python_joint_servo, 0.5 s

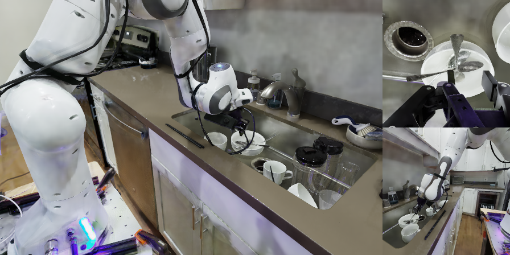R joints 5 37 1 -118 -5 181 3, 678 76 -35, 41 6 -91, -16 99 -1, 40. Camera -17 -506 467, 53 70 -48, 79 -61 -1
arm.servo_j([0.081, 0.651, 0.014, -2.063, -0.093, 3.153, 0.046])
arm.gripper.move(0.040)

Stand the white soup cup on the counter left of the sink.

arm.servo_j([0.275, 0.686, 0.013, -1.813, -0.082, 2.609, 0.203])
